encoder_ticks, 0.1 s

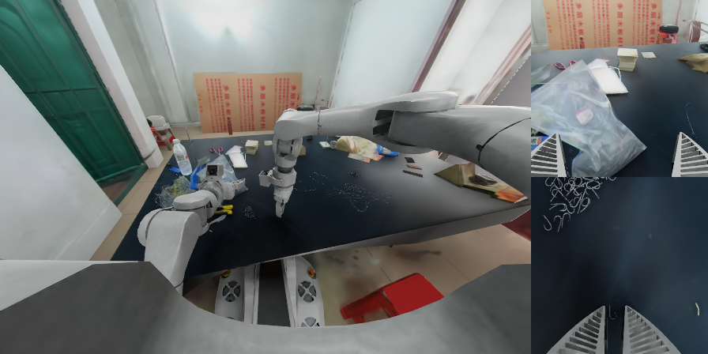R joints 5 -19 -100 -84 80 -79 9, 229 -44 23, 1 0 -100, 92 -39 1, 16. L joints 102 -2 8 -149 2 67 5, 299 182 150, 91 -2 -42, -2 -100 0, 119. Base. Camera -234 26 559, 81 0 -59, 0 -100 1
2100,1833,907,1090,2962,1148,2147,16,3204,2029,2138,348,2075,2814,2102,119,0,0,2048

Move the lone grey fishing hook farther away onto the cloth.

2136,1843,838,1096,3022,1197,2137,14,3204,2029,2138,348,2075,2814,2102,119,0,0,2048
